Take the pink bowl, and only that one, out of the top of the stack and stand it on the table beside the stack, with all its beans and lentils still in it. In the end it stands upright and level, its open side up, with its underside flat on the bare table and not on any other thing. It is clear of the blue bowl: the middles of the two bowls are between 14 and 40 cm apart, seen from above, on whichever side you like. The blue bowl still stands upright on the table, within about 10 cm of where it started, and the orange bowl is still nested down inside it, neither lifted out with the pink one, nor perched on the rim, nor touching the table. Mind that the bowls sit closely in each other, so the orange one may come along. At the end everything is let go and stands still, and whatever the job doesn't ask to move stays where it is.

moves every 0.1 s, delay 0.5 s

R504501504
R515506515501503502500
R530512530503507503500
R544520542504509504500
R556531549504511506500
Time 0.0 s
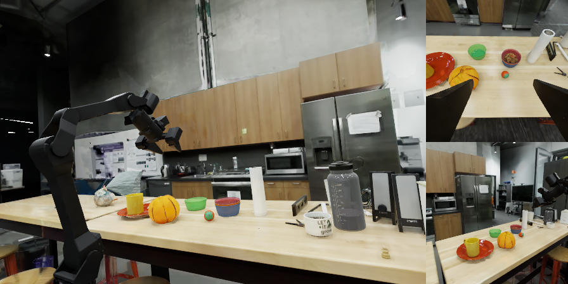C497 R461494462539564566587498451087

R565540551505513506500
R570550550506514507500
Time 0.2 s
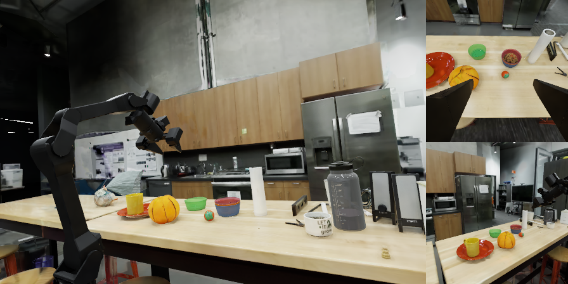C497 R462495463539564566587498451087

R572558543506514506500
R568563535506513506500
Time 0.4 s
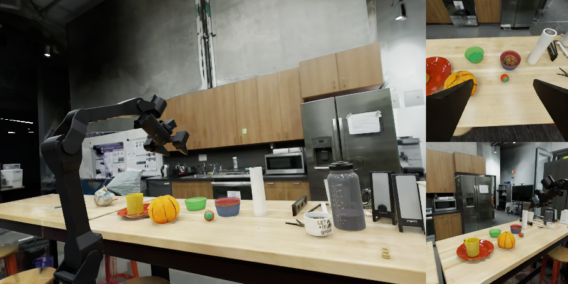C497 R469498470540564566585501447087

R561563526506512506500
R552555517505510505500
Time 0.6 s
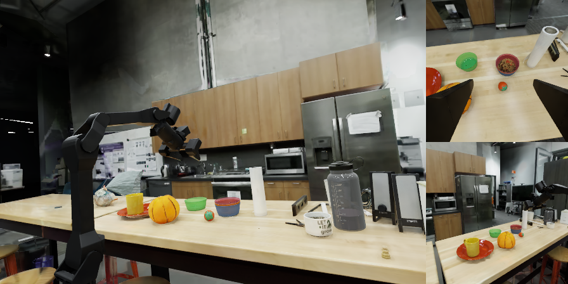C497 R481506480543564564580506440087

R539544510504508503500
R523526505503505501500
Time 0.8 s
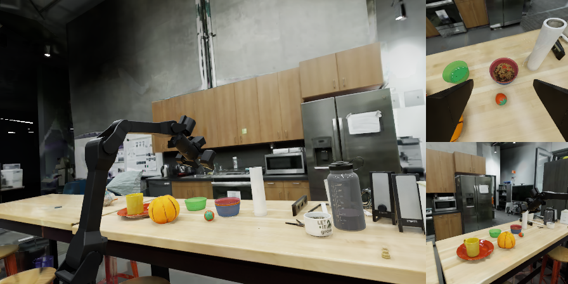C497 R495518489546564561573512433087

R509510502
R502501501
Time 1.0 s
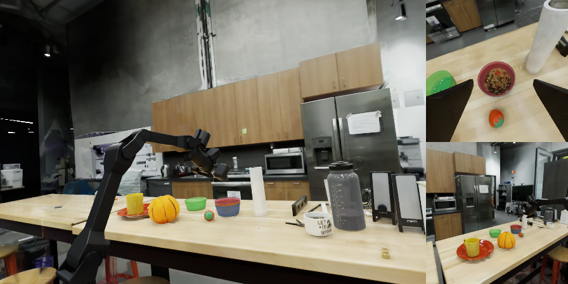C497 R508531495549564559566517427087

hold
R501498500
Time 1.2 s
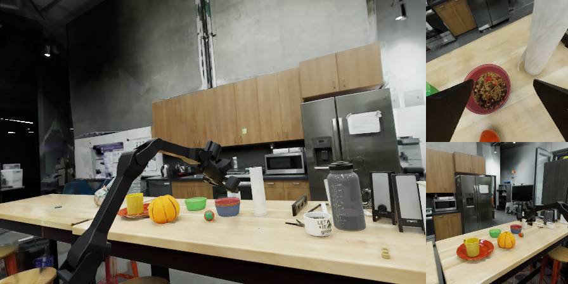C497 R518543498551564557560521423087

R501498500
hold
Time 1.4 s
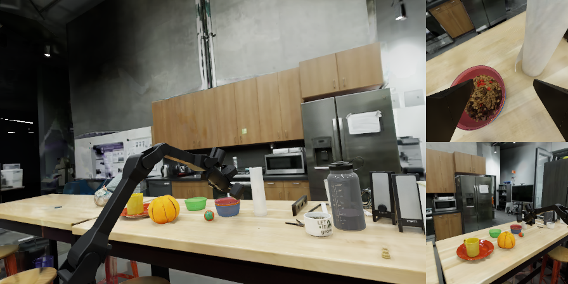C497 R521548498552563557558523422087

hold
hold
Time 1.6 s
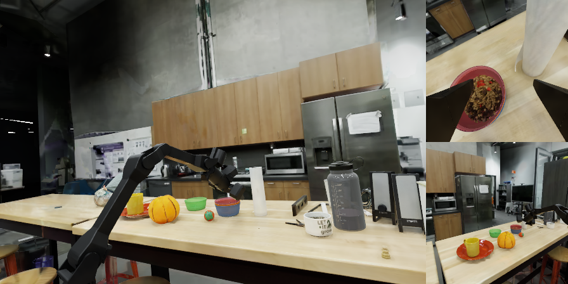C497 R521548498552563557558523422087

R500502500500500500460
R500505501500500500460
R500507501500500500460
R501506500500500501470
R500505500500500500492
R500503501
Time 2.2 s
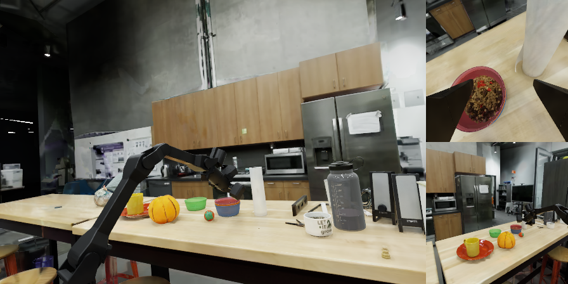C497 R521548499553563557558523422079

R500505501
R500504501
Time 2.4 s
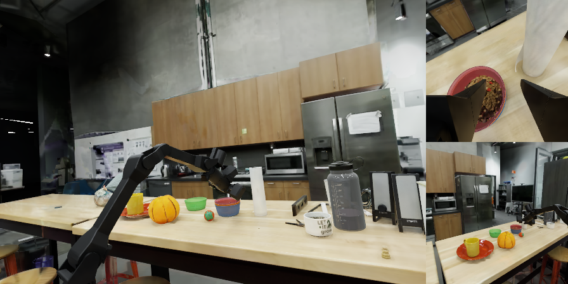C497 R521548499553563557558523422039

R501505500
R500506500
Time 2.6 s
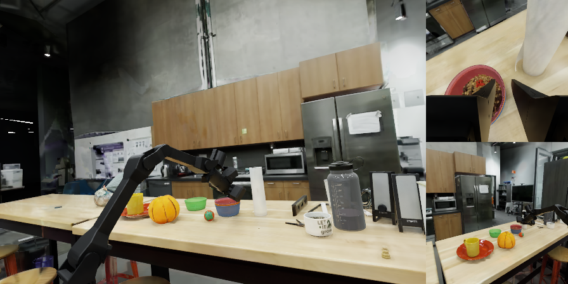C497 R521550499553563557558523422019

R500505500
R500505500
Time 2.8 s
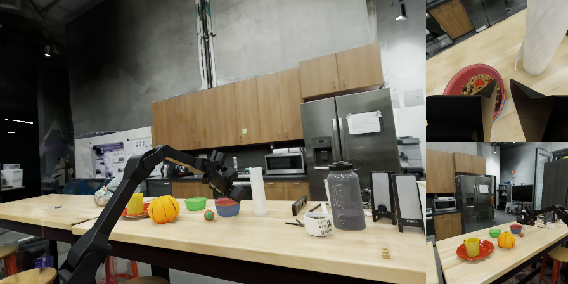C497 R521550499553563557558523422019

R501505500
R501504500
